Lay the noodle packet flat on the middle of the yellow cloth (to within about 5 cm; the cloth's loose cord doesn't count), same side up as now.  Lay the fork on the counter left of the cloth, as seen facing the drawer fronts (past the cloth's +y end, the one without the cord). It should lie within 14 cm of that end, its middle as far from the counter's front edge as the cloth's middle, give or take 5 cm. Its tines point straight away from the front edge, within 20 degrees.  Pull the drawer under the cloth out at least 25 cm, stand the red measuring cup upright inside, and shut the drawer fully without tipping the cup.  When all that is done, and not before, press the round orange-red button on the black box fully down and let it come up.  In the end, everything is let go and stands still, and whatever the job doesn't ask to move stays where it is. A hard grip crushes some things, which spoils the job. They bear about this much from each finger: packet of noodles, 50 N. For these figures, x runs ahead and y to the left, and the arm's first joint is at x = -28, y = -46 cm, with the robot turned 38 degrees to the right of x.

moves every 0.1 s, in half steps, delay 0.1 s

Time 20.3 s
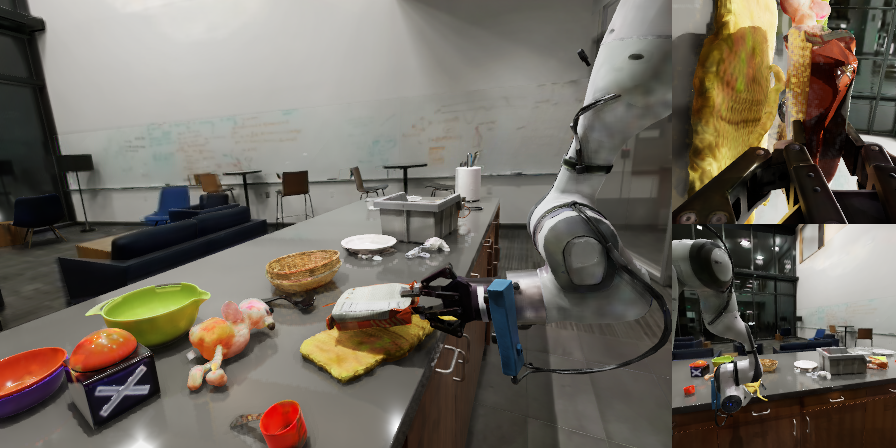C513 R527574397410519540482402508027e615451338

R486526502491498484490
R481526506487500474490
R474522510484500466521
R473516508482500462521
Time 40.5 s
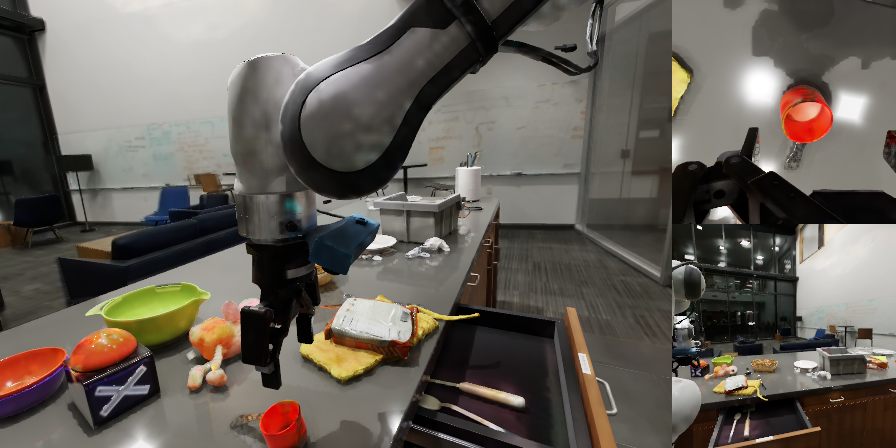C513 R481568341499600500467500406085e590455323

R491514502
R491512502
R493510501
R496506501
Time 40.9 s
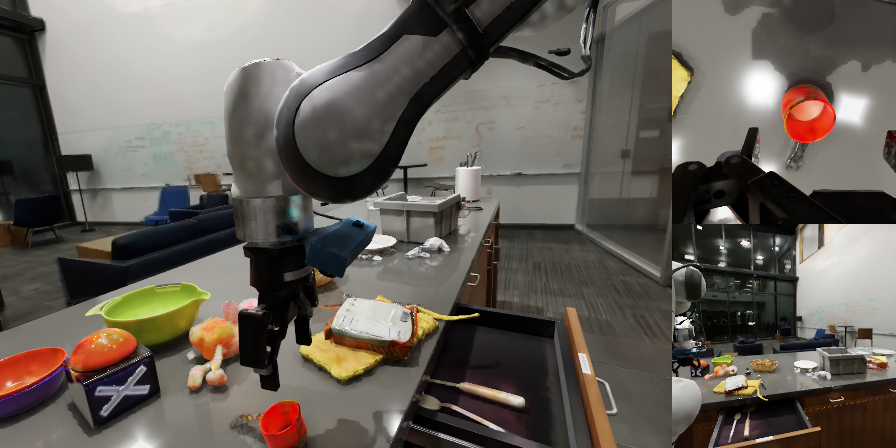C513 R480569342500600500467500406085e589455324

hold
hold
R503496500
R503496500
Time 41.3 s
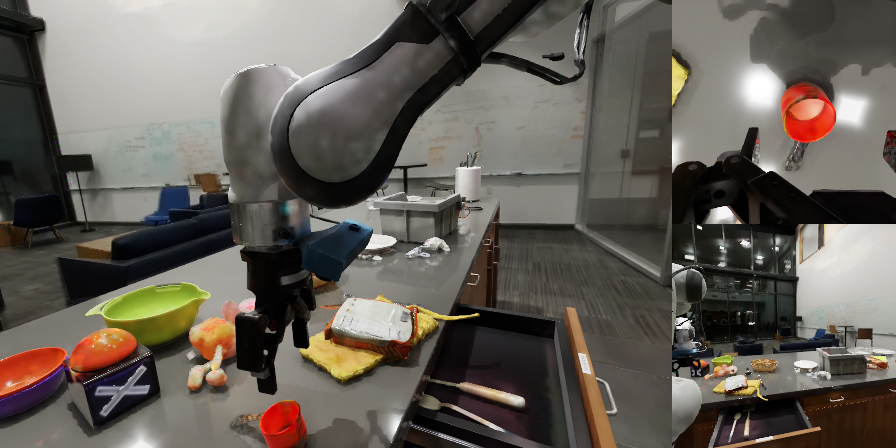C513 R479570342500600500467500406085e587456325

R503496500
R503498500
R503498500
R503498500
R503498500
R503498500
R493526504
R483554507
R475570508
R473584505
R470582502
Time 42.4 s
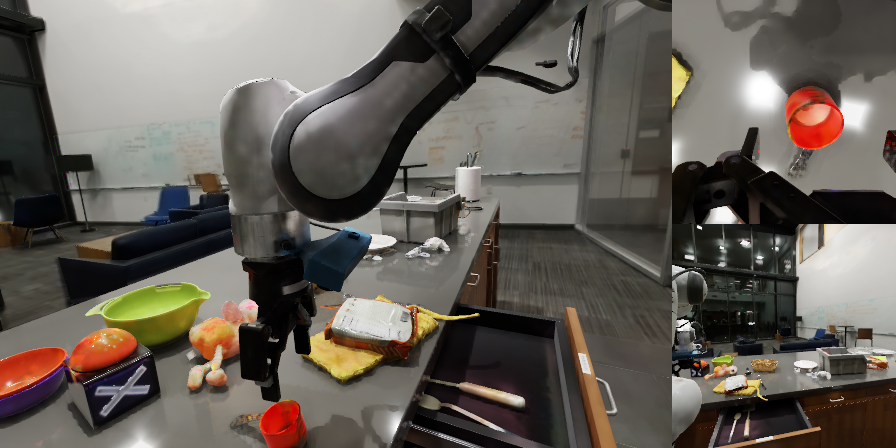C513 R479574343502600501469501405085e586458326

R472572501
R473560500498504504500
R475548498500504506500
R476538500500504506500
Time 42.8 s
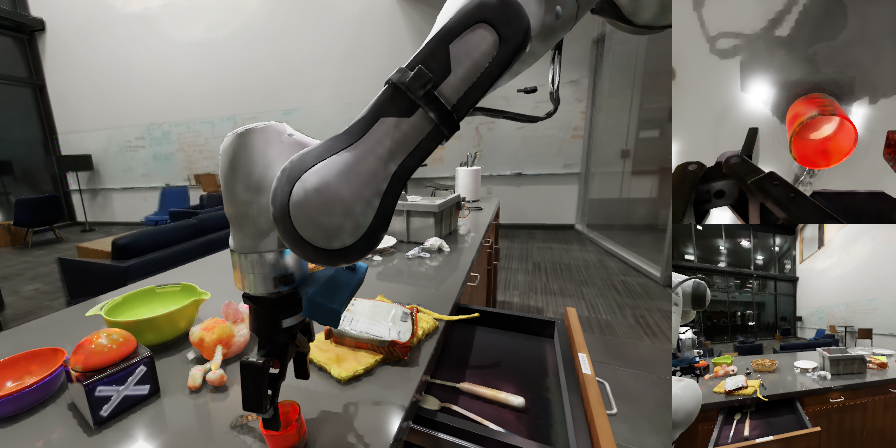C513 R478584343502600500469500405085e581461329

R477530499501504504500
R480528499501506504500
R480528499501506504500
R480530499500506506500
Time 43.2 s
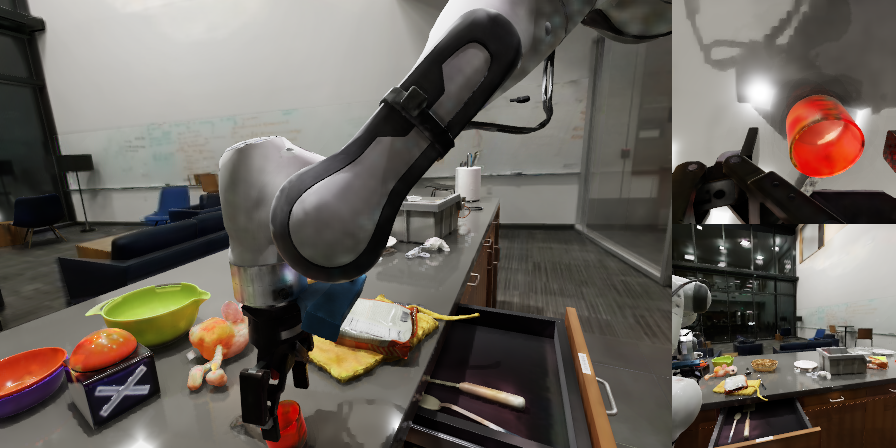C513 R478587344503600500470501405085e579463330

R480532499500504506500
R480528499500504506500
R482522497500504506500
R482516497500506506500
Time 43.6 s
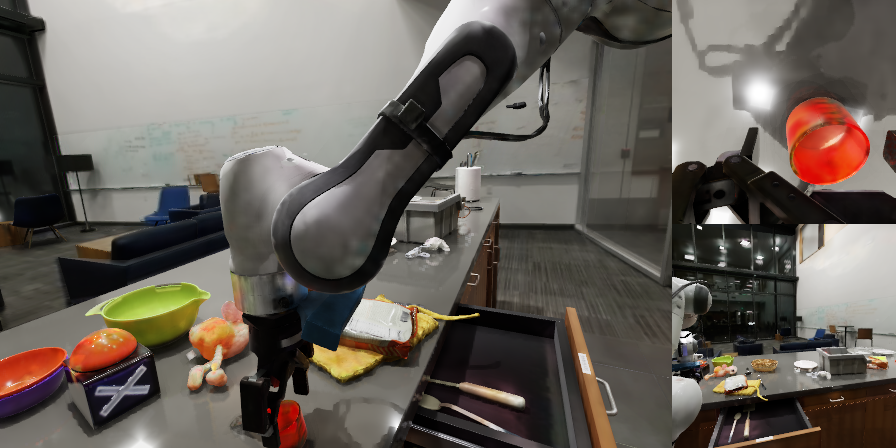C513 R478590344502600500470500405085e578464330

R483512499501506504500
R483510499501506504500
R483510499501504504500
R485510498
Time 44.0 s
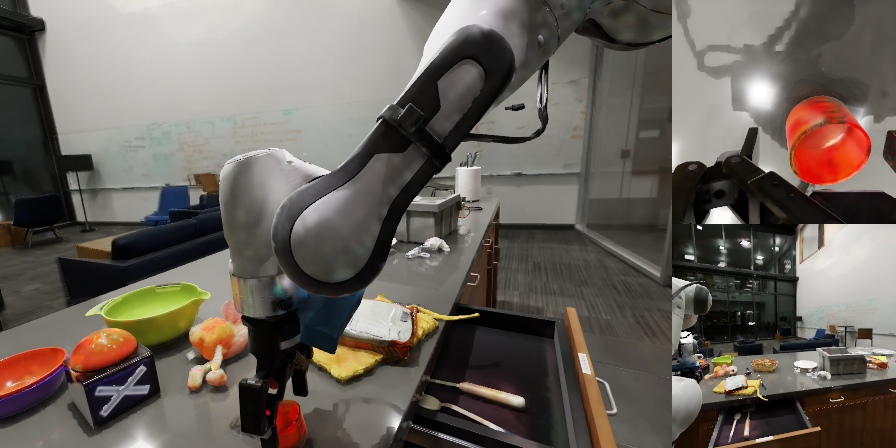C513 R477590344502600500469501405085e578464330

R490510498
R494506500
hold
hold
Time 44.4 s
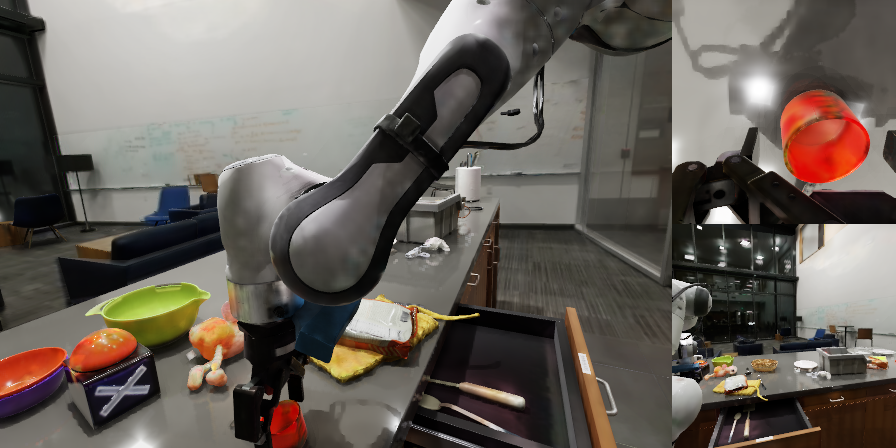C513 R475592343500600500468500405085e577465331

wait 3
R504498499
R504498499
R504498499
R504498499
R503498500
R503498500500500500460
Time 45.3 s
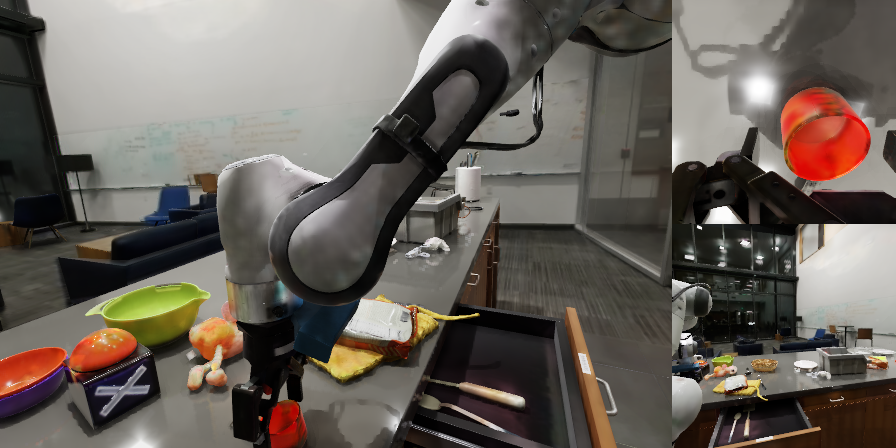C513 R475592343500600500468500405085e577466331

R503498500500500500460
R503498500500500500460
R503498500500500500460
R503498500500500500460
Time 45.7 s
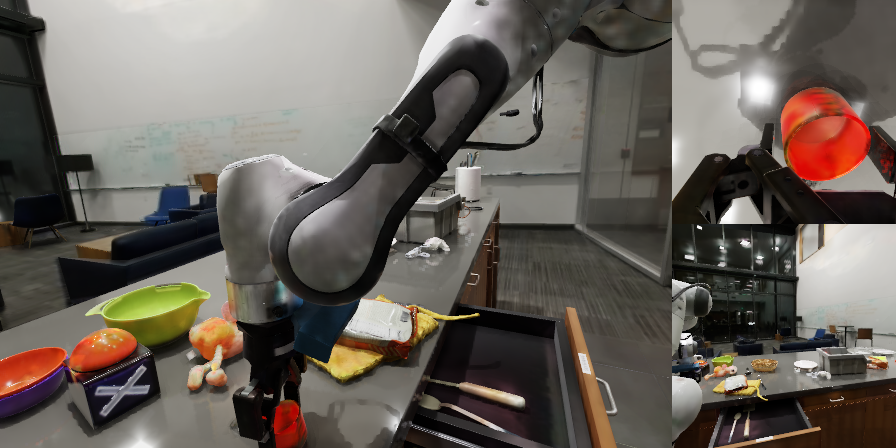C513 R475592343500600500468500405061e577466331

R503498500500500500460
R504500499500500500460
R504500499500500500460
R504500499
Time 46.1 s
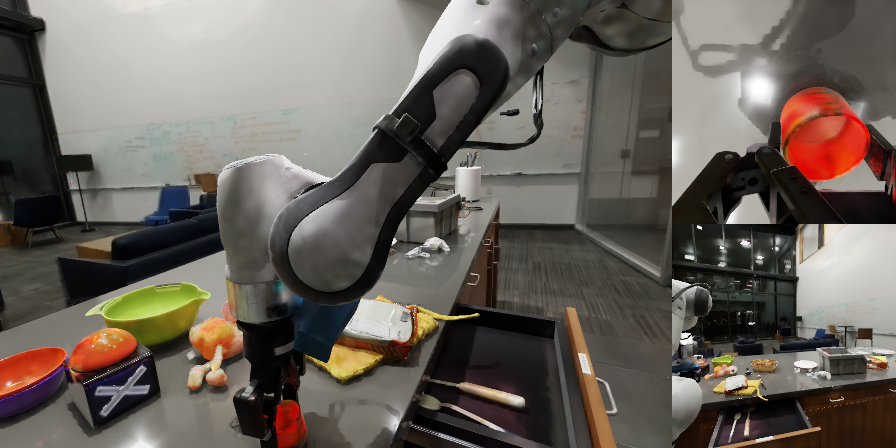C513 R475592343500600500468500405056e577465331

hold
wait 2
R507468505
R511438509
R541412528
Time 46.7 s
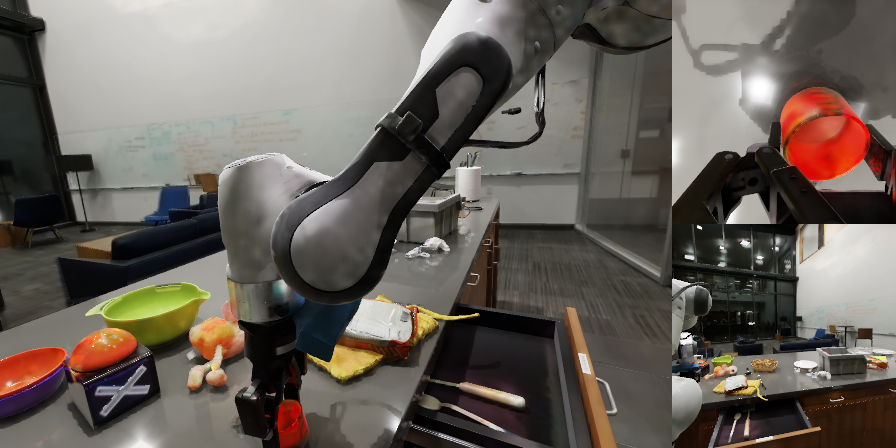C513 R475591344500600501468501405056e578464330

R574394541
R603390550
R618392555495498497490
R617418548495500497490
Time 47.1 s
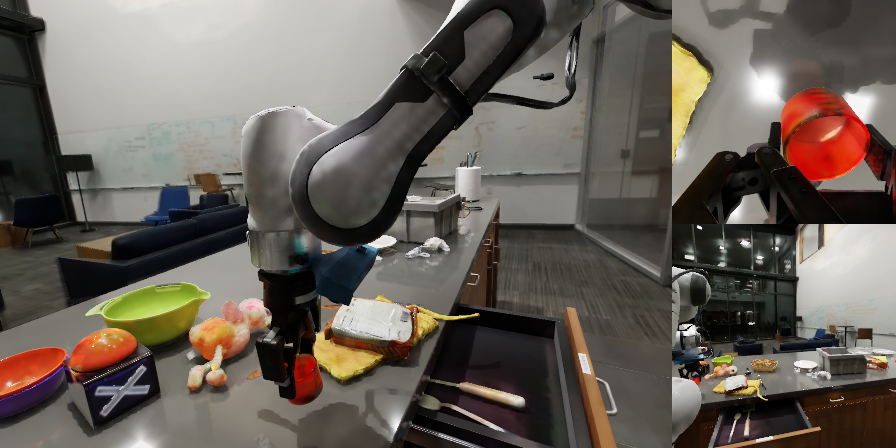C513 R483577352499600502467502406056e587457327

R610444539493500498490
R600466532493502498490
R571482517493500498490
R567490518494500500490
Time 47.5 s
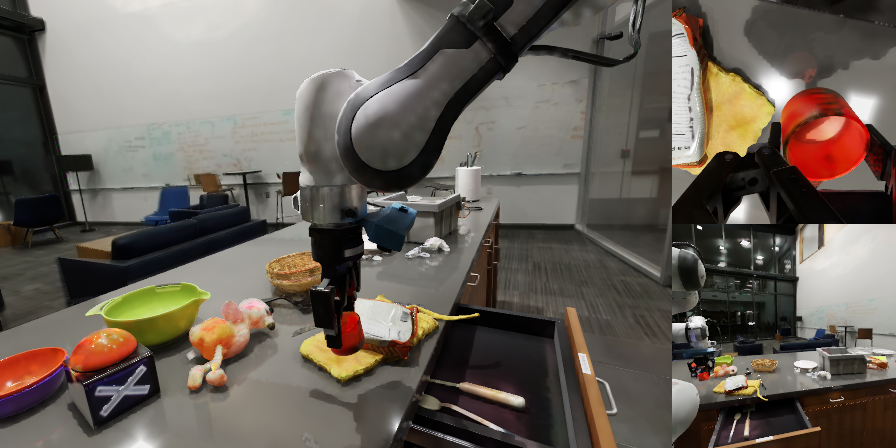C513 R499568361500600503465502406056e599450322

R567494524494502500490
R574494533494502502490
R556494528494502502490
R558492532496502504490
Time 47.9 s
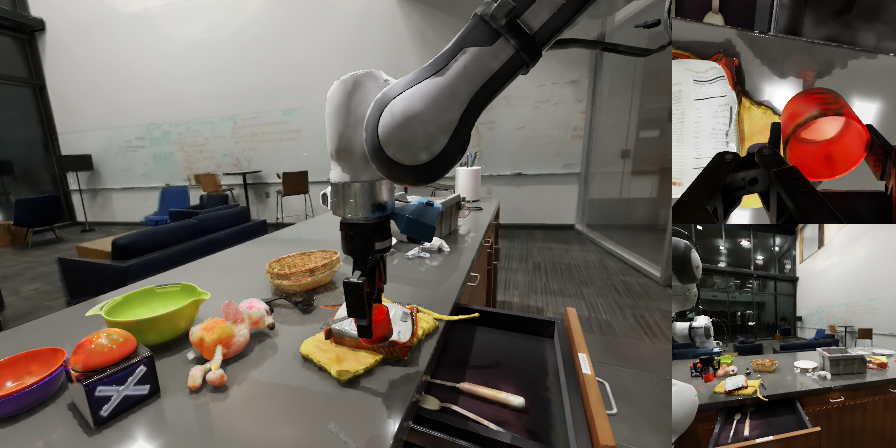C513 R510568366502600502463503407056e604448319

R556494533497502505490
R564494539495502507490
R549494531495502507490
R550494533495502507490
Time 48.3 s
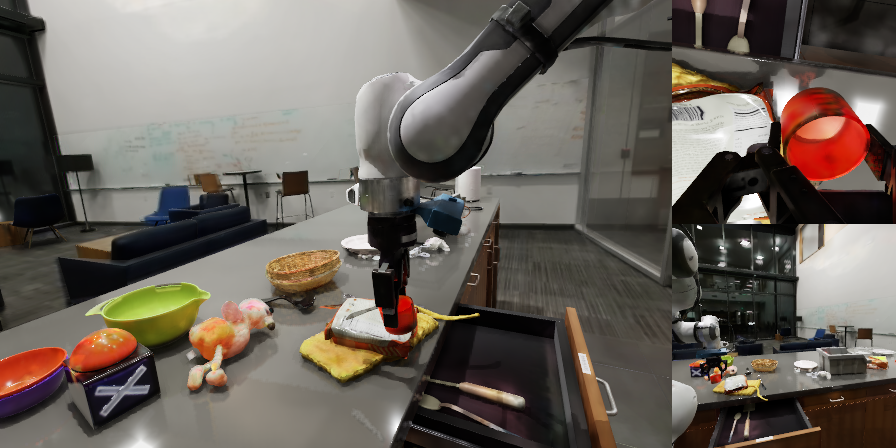C513 R520568372503600502461502408056e609447317

R555494535497502505490
R561494539497502505490
R546494531497502505490
R549494534498502507490
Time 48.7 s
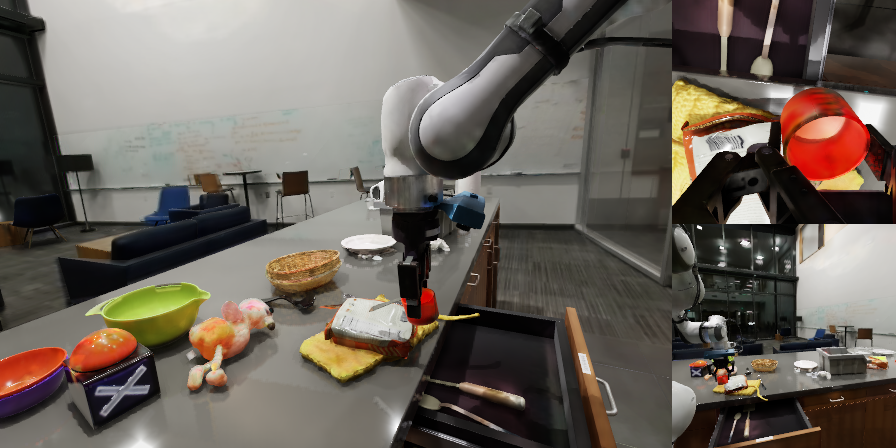C513 R530568378503600501459502409056e612446315

R550494536498502507490
R560494543498502507490
R545494535497502505490
R546494537497502505490
